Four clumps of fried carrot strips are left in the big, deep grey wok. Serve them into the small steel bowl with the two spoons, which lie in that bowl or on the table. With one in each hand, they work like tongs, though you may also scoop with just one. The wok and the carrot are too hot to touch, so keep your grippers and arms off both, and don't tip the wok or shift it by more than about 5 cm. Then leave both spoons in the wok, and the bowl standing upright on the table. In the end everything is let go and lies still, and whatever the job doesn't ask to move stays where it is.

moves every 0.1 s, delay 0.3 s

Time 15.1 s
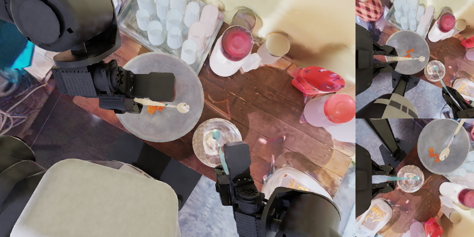C586 R538664226501598521598494521014e585572156 L478647272516599499493500400014e404567303

R502491505
R501499502
hold
hold
R496501500503500503490 L497504498500500497490
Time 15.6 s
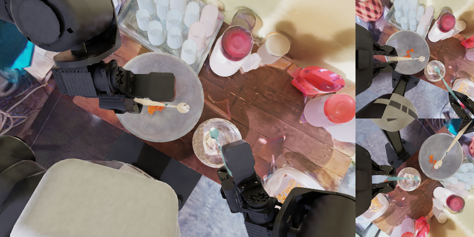C586 R538655227500598522595493530014e583568156 L478647272516599499493500400014e403568303

R492502499505499506490 L493509496500499495490
R484503498507498510490 L488517493500498493490
R480503500508497512490 L485523493501498491490
R475504504507496513490 L482529495502500493490
R472504508505496512490 L482532497502501495490
R475503508504496510490 L484529497502501496490
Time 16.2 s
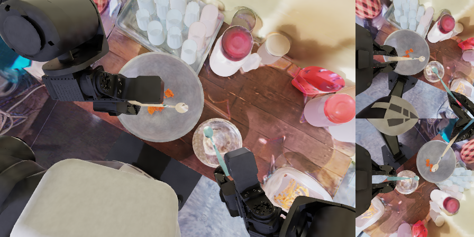C586 R532656227487594530594502533014e584576150 L474654271526597502495503400014e394575302

R475504510502495508490 L483529501502504499490
R473505515500494507490 L483530507503507502490
R472507515498493505490 L482531510503508504490
R473509517496493503490 L482528513503511507490
R474511519493493502490 L483525517504513510490
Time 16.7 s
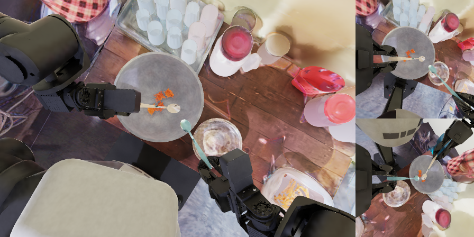C586 R518657233468588534590517541014e585579152 L467668274531595506489510401014e382586300

R485508512495495500490 L492514512503508506490
R488508511495496499490 L495508511502508507490
R485510515492496499490 L493508516503512510490
R485513518491495498490 L496506519504514511490
R487514517491495497490 L498503517504514512490
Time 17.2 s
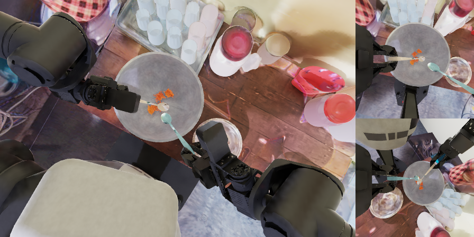C586 R508661241463590523585523548014e583565176 L460679281519598507470513405014e386589302

R488515515490496497490 L501499517503515512490
R490516515489496497490 L502498516503515512490e532484507
R492518514489496496490 L504496513503514511490e532477504
R493518513491497496490 L502495512503514512490
R495511508494498498490 L501497507502509508490
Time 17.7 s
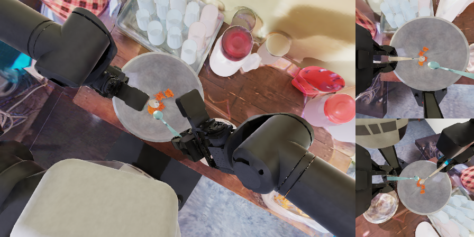C586 R502668249466594504582528551014e573558202 L458680291500599511445509417014e399586307

R496510506495498498490 L501498504501507506490
R497511506495498497490 L501497505501507507490e520470494
R496511505494499498490 L502497505501508506490e522466492
R497508505495499499490 L500496507502506506490
R499506503497499499490e499513510 L499498504501503504490
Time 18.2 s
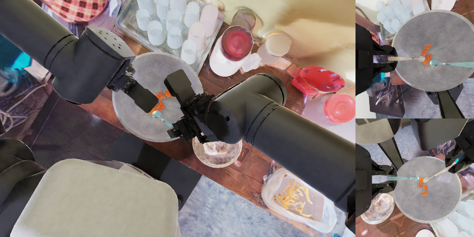C586 R500675253472595491581529551014e564560218 L460678295488598514431502428014e410577307

R500505502498499499490e502514507 L501499502501503503490
R497505502498500500490 L501499501500503503490e512481492
R498505504498500499490 L502499501500504502490e513478491
R499505502498499499490 L501497505502503503490
R499505502497500499490e500514508 L500498503501503503490
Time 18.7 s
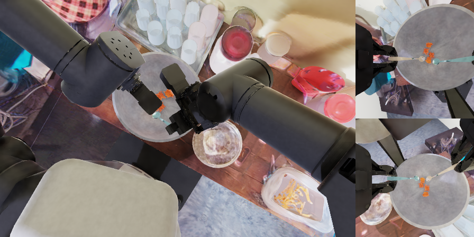C586 R499678255473595485581531550014e560564225 L460677296482597516426497433014e417567304

R500505501e503517506 L501499501500503502490
R496502501
Le504494497
Le504495497
hold
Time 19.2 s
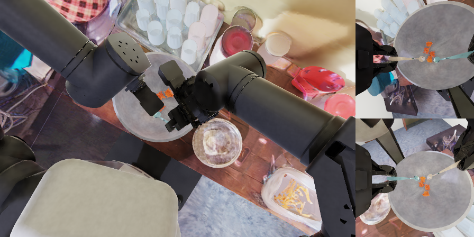C586 R499680256475595481581531549014e559568228 L461676298480596519423496436014e421562302

hold
hold
hold
R497508499499501499490 L500509499502499500490
R495516498497503497490 L500518498503498501490
R496519497498502498490 L501520496
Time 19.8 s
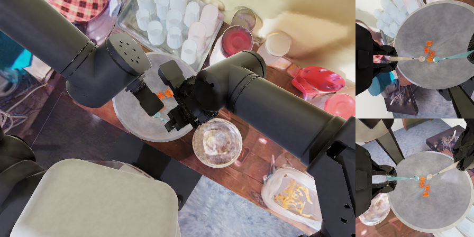C586 R499680256475595482581531549014e559570228 L461676298480596518423496437014e423562302

R499517499e506521504 L501517498
R501511499e509521501 L500510499e509497498
R498506499 L499505500e508491495
R499504500 L499503503499500498490
R501504499502500501490 L498506503496500497490
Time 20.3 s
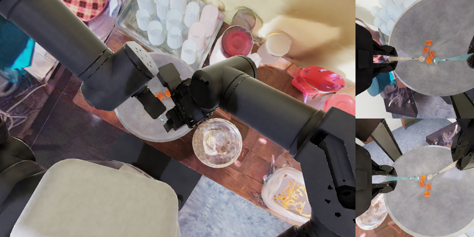C586 R498687255477595480583530546014e559574230 L461684296479596520424497435014e427567304

R502506498505500503490e519515488 L496510502490500495490
R502507496506500504490e524518484 L495513502487500493490
R498506496504500504490 L493512500489498494490
R498505498503499503490 L495511497491498495490
R498502500 L500505496495499497490
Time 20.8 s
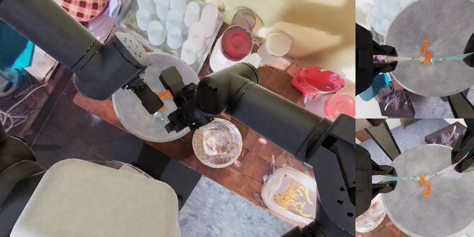C586 R498689255474595486583530548014e564579228 L462688298487599509422496437014e420565303

R498500500 L500500496
R498494500 L502492497
R499489500 L502487499
R501479500 L503478499
R503472500e504485491 L504472499
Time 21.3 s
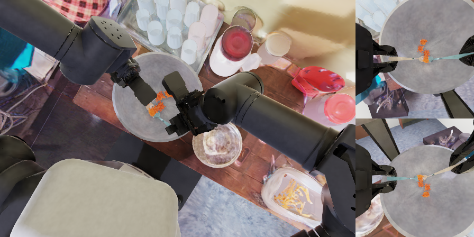C586 R498690254471595488581531549014e568581224 L461690296491600501423494436014e410566303

R503481501e503491493 L504481500
R501493502 L502493501e495501500
Le497505502
hold
hold
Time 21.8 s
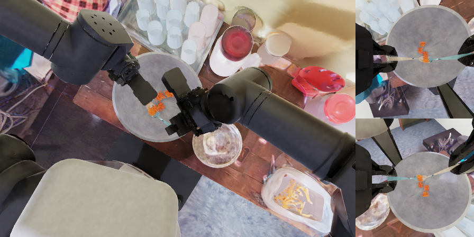C586 R498682254471595488581531549014e569577222 L462681296491600502423494436014e408562301

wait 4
R504495497 L505494498
R509490495500501500490 L510489496
R515481492501503500490 L519481494501502500490
R519476489 L524476492
R525470485501504499490 L533469490501504499490
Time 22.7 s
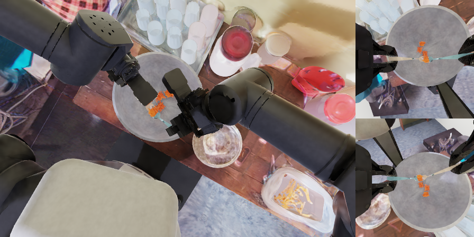C586 R500680253471595488582531549014e571575219 L463679294491600501423493436014e409561301

R527465483500505500490 L537464488501505498490e519486493
R530464481501507500490 L541463488502506497490e521487493
R528465481501508500490 L542464487502507497490
R527469478501510499490e509481450 L543468487501509498490
R526471478501513499490 L546470487501510497490
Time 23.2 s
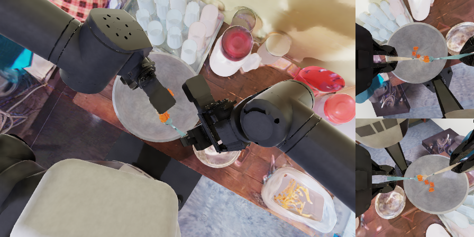C586 R512664244470595491585531542014e578568202 L478664289492600502419495441014e418555298

R522480478501514499490 L543479490502511497490
R518488480501514499490 L539486491502512497490e522501498
R512494484500511500490 L528493493501509498490e515505501
R509501486501512500490 L528502491500510497490
R509507485501516499490 L533508491501512497490
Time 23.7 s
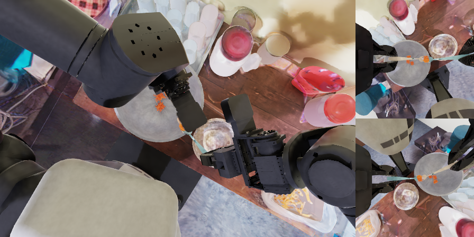C586 R524652233470595498593529523014e582563178 L498652283496600506410499456014e430550293

R505506487500511500490e500505472 L522508493500508498490
R504512489500509500490e500507477 L520513494500508498490e515513505
R508519489500512499490 L526519494500510497490
R505518488500510500490 L521519491499508499490
R504519490500509501490 L519521494500507499490
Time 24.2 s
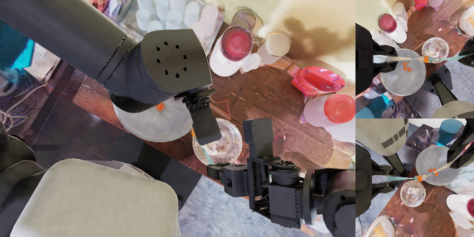C586 R528655227472596505596528504014e584568162 L511654280502600508404505472014e439554294

R506524491500510500490 L521526495500507498490
R505524491500509500490 L518527494500506499490e518525507
R505525491500507501490 L517528494500506499490e518529507
R507528492500507501490e498531481 L519530490499506499490
R506529491499507501490e496533481 L519531490499505499490
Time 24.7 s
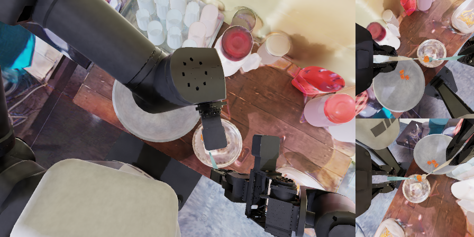C586 R531666221473596510595528487014e585581150 L522665278506600508401508485014e448562295

R507529492500506500490 L517532492499504500490
R508529492500505500490 L516531493500504500490e516533503
R505521494499504501490 L511522496e510529504
R504516495 L507518492498501500490
R506516495500502500490 L510516495
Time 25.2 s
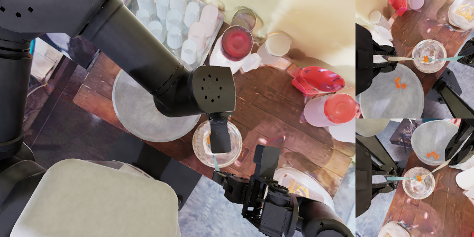C586 R536680218475596513594527478014e583597141 L532679274509599507401510494014e456573296

R504511496e495515493 L507511496
R500503497498501501490 L501501498504501499490e503509500
R500498497 L500493499508501498490e503505499
R501496496497501500490e501497502 L499491493508501498490
R500496496 L500491493508501498490
